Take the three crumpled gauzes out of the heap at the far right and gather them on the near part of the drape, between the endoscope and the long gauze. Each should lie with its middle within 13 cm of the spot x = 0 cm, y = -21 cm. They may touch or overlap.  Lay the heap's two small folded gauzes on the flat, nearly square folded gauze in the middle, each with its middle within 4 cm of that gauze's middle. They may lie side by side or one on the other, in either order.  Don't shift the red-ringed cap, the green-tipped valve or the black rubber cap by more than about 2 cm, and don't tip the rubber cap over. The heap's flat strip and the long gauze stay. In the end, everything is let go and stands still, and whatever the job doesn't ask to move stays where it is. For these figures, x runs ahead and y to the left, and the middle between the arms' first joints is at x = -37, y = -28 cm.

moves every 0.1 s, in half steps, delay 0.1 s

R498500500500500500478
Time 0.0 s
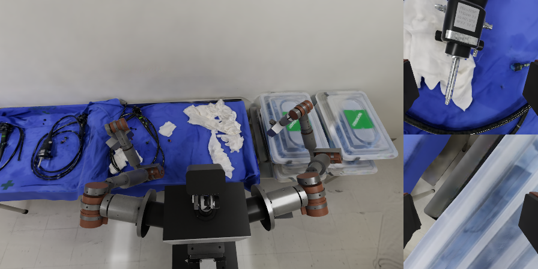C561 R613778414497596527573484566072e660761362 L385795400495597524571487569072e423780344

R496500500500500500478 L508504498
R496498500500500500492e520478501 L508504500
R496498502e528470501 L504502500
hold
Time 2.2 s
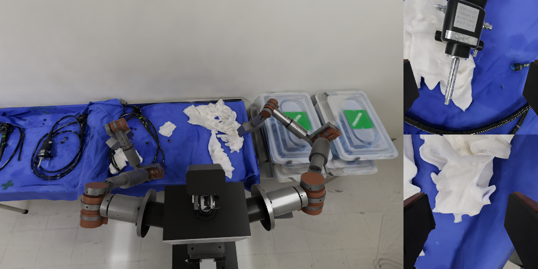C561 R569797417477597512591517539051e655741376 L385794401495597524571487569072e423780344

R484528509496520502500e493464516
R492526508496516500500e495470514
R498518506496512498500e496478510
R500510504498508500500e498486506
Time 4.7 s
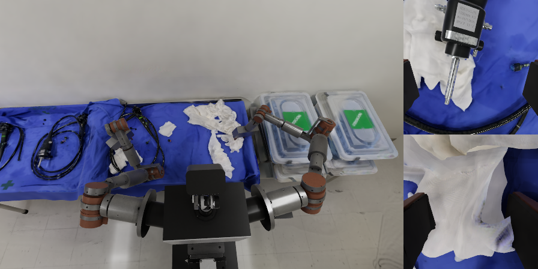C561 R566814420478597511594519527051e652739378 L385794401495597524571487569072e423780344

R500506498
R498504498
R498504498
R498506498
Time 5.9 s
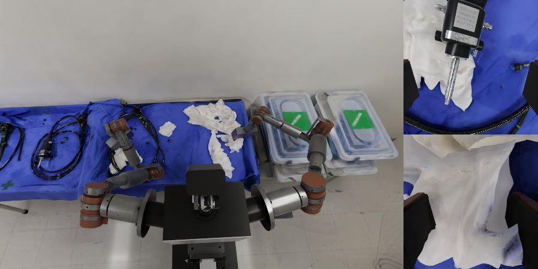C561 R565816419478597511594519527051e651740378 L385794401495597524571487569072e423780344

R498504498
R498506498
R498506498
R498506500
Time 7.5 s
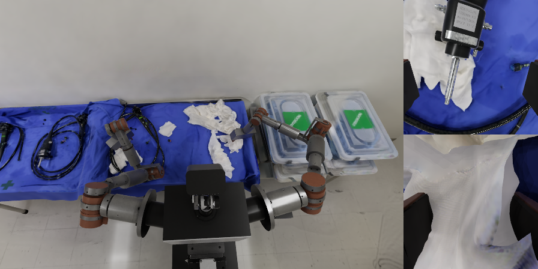C561 R563819419477597511594519527050e650742378 L385794401495597524571487569072e423780344

R500500500
R500500500
hold
hold
R502500502500500500460
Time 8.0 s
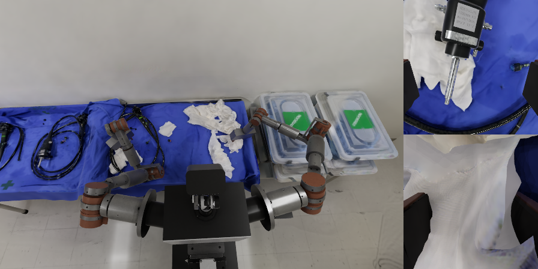C561 R563820419477597511594519527050e649742378 L385794401495597524571487569072e423780344

R504500504500500500460
R504496504500500500464
R502494500500500500465
R504490500498500506466
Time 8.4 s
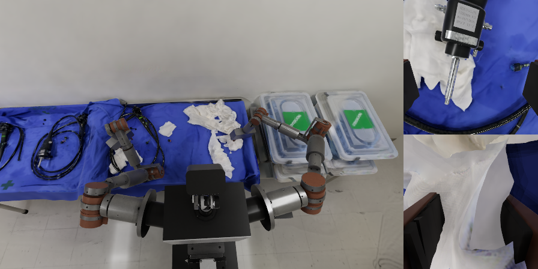C561 R563819419477597511594519528034e651742377 L385794401495597524571487569072e423780344

R506486500495500512467
R510480500495500518470
R510474498493500524473
R510470496491502528476
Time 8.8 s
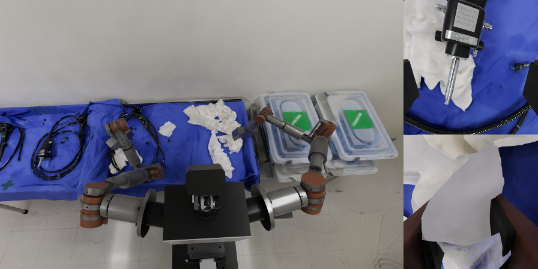C561 R565815418465593507591532527023e656741374 L385794401495597524571487569072e423780344

R504468496491502530478
R504462496493500524478
R502454494495502518478
R500444494497502512490
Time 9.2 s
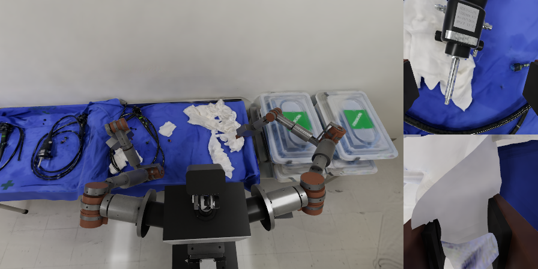C561 R565806418448585502583550524022e664740370 L385794401495597524571487569072e423780344

R500438492498500506490
R486432491
R474432491
R455438486
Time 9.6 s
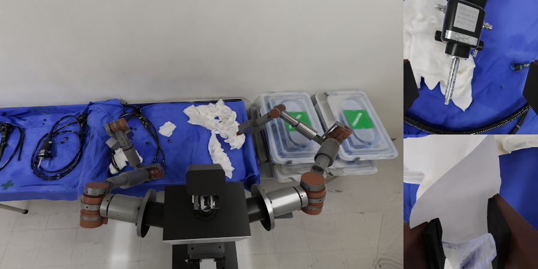C561 R562793415446584501582553523022e665736371 L385794401495597524571487569072e423780344

R439446479
R461470486
R490490498
R500500500
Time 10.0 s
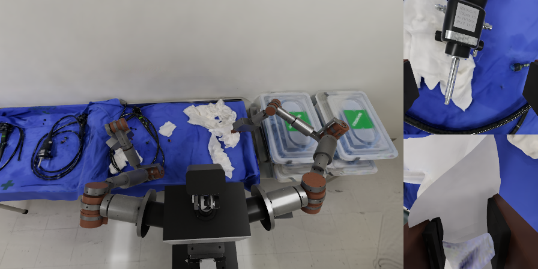C561 R554785413445583502581553524022e660734375 L385794401495597524571487569072e423780344

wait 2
R488504497e494502504
R454518494496500502490e469510515
R413532484492500504490e437518529
R373546470492500502490e406520540
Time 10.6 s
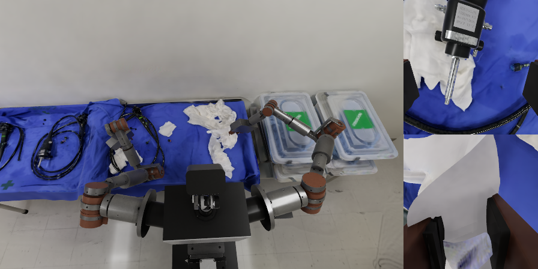C561 R545789411445583499581554521021e652736378 L385794401495597524571487569072e423780344

R346554453492498502490e380518545
R329556438494496500490e360514542
R325556424498492498490e346506533
R334552416502492496490e345498521
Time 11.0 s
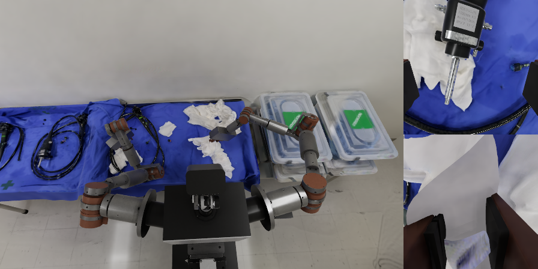C561 R510801400445583495581555520020e627738385 L385794401495597524571487569072e423780344

R344544409504490496490e345492509
R362536414508490498485e360486498
R389528425510490498485e382484491
R423518442508492498485e414484488
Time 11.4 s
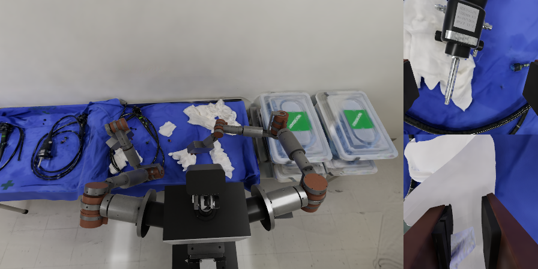C561 R481810382447585496581552528016e600737387 L385794401495597524571487569072e423780344

R452508464506496500490e448490492
R481504487e480496497
R496500496
R500500500
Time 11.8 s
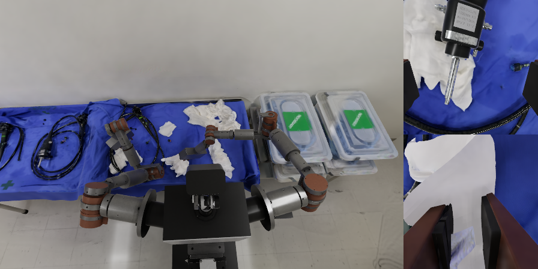C561 R475811378447585498580551530015e590735385 L385794401495597524571487569072e423780344

hold
hold
R500512498
R500524498498498500490
R500528498
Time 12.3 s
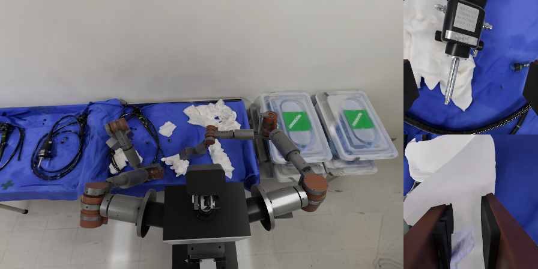C561 R476813379447585498580551531015e590736385 L385794401495597524571487569072e423780344

R500518498
R500518498
R500526500
R502520500
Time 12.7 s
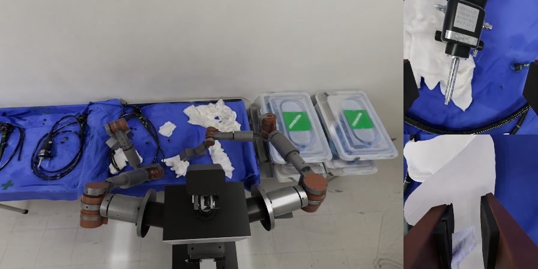C561 R475818379447584497580552530013e590739384 L385794401495597524571487569072e423780344

R502510498500500500487
R500508498500500500488
R498502498500500500539
R496494498500500500539
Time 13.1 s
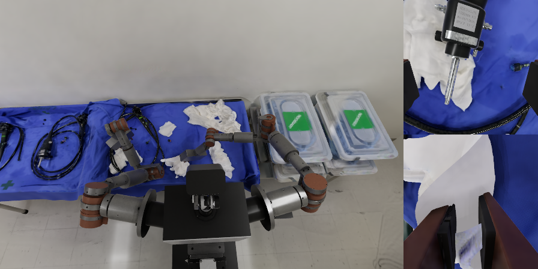C561 R475819378447584497580552530027e590740384 L385794401495597524571487569072e423780344

R500482500500500500524
R506470504
R516448509
R524434511
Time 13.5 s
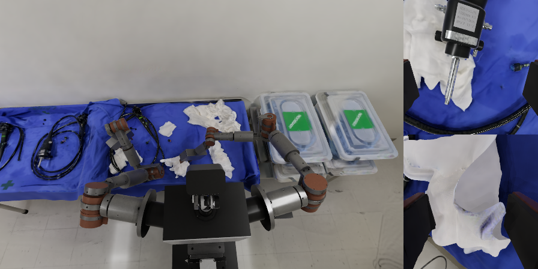C561 R477813378447585497580552530051e591736385 L385794401495597524571487569072e423780344

R514418511
R502408504
R498398502
R498396502
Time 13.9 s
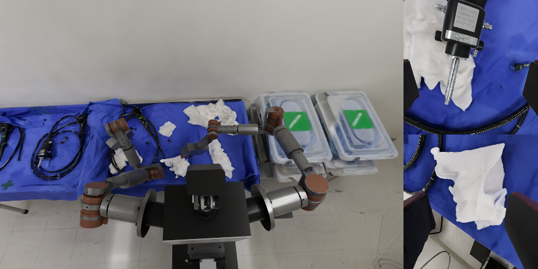C561 R479795379447585497580552530051e594726388 L385794401495597524571487569072e423780344

R500440504
R498482504
hold
hold
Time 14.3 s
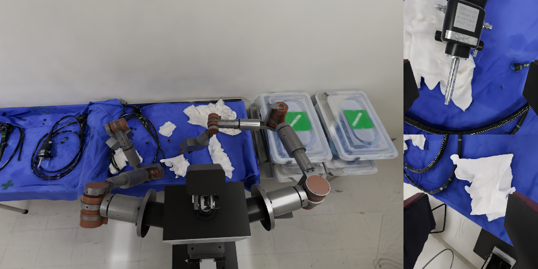C561 R478786380446584497580552531051e596720390 L385794401495597524571487569072e423780344

hold
R507502516502500498500e506502500
R525504559506502496500e522510503
R555508613510506494500e544522504
R591514656515510489500e564530505
R630524676515512485500e576534501
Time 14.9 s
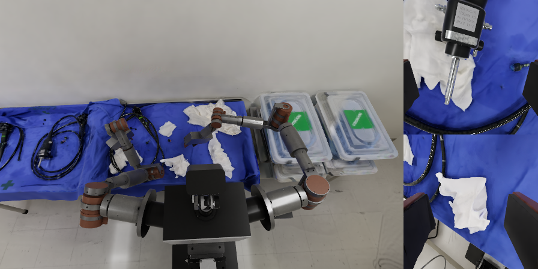C561 R490788401451587506584544532051e604724390 L385794401495597524571487569072e423780344

R666532680511512480500e586536498
R702540673507514474500e590534494
R718542648503514474500e589530490
R715540614499510476500e583526486
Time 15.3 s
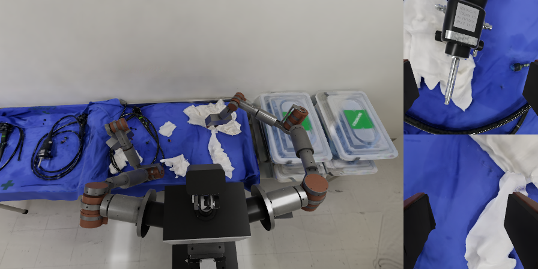C561 R531796438469594515592526528051e620730389 L385794401495597524571487569072e423780344

R693534579495508480500e569520485
R656526549493508484500e555514486
R593516524496504492500e532506491
R536506510e514502497
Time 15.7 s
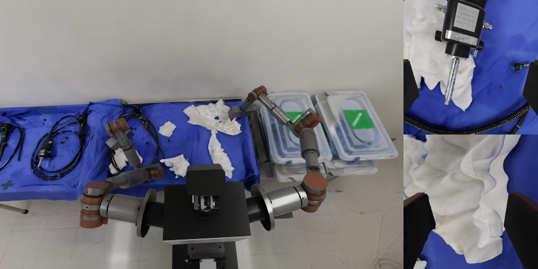C561 R564801450481597513596515523051e632733387 L385794401495597524571487569072e423780344

R508502502
hold
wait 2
R496528496500502500500e496512498
R492578490500506500500e492538490
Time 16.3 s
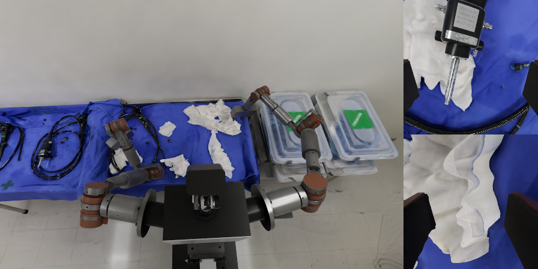C561 R564803450481597513596516522051e633735386 L385794401495597524571487569072e423780344

R495588484498506498500e493544488
R499544486e496520494
R500512494
hold
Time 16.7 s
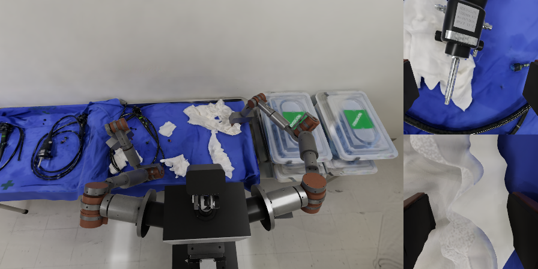C561 R564815448482598513597515520051e632740385 L385794401495597524571487569072e423780344

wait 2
R500502500
R500504502
R500504502
R500502500
R498504500
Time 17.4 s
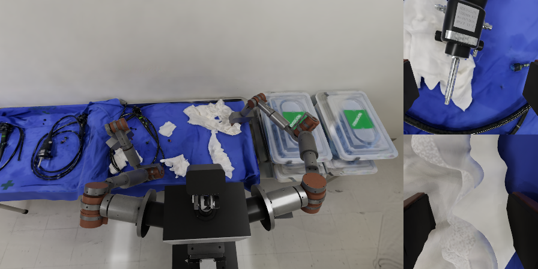C561 R564815448482598513597515519051e632740385 L385794401495597524571487569072e423780344

R498504500
R498504498
R498504500
R498504500
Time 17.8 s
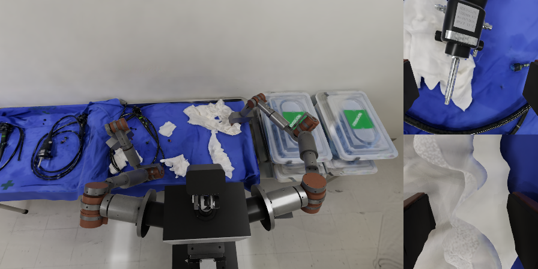C561 R563816448482598513597515520051e632740385 L385794401495597524571487569072e423780344

R498504500
R498506500
R498506500
R498504500
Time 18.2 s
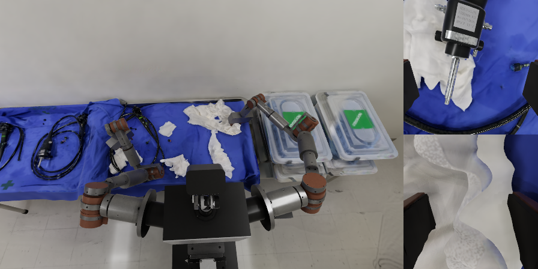C561 R562817448482597513597515519051e631741385 L385794401495597524571487569072e423780344

R498502500
R498504500
R498504500
R498504498
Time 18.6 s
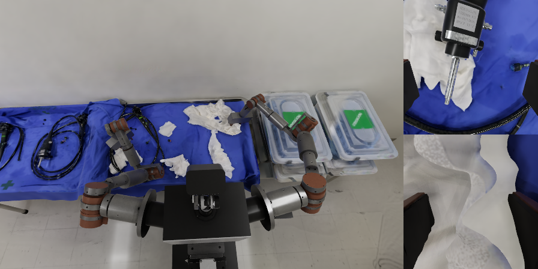C561 R562817448482597513597515519051e631741385 L385794401495597524571487569072e423780344

R498506498
R498506500
R498504500
R500504500
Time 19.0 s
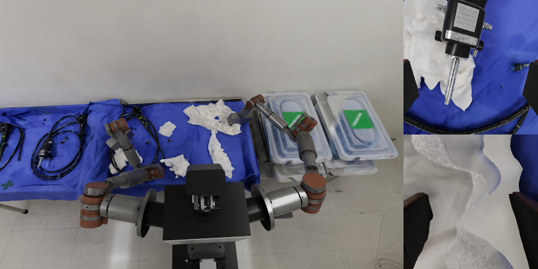C561 R562818448482597513597515520051e630742385 L385794401495597524571487569072e423780344

R498504500
R498504500
R498504500
R498504500
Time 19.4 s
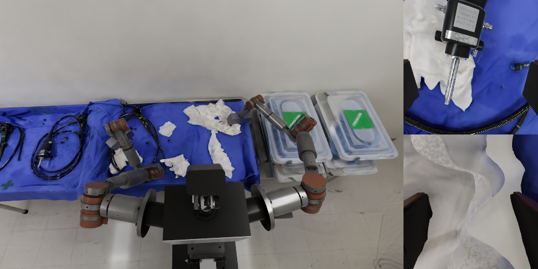C561 R561819448482597513597515519051e630742384 L385794401495597524571487569072e423780344

R498504500
R498506498
R498506498
R498504500
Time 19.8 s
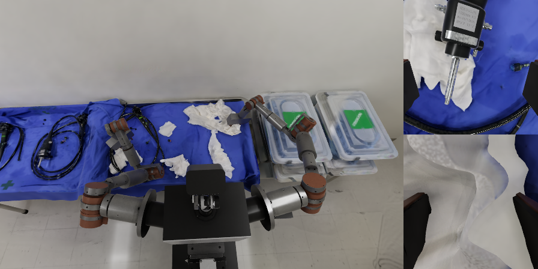C561 R561820448482597513597515520051e629742384 L385794401495597524571487569072e423780344

R498504500
R498504500
R498504500
R498506500
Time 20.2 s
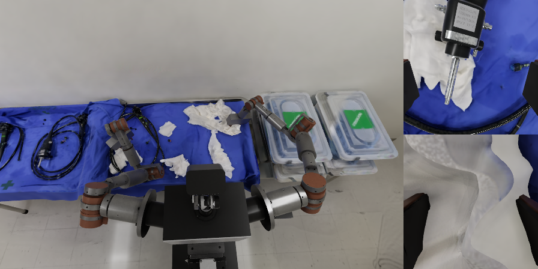C561 R560820448482597513597515519051e629743384 L385794401495597524571487569072e423780344

R498504498
R498504498
R498504500
R498506500
